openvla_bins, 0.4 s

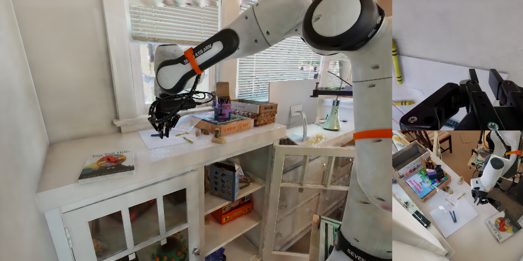R -133 18 793, -11 88 46, -80 19 -56, 22. Camera 697, -2 -96 -29

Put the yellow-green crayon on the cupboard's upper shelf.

180 117 169 146 134 142 62
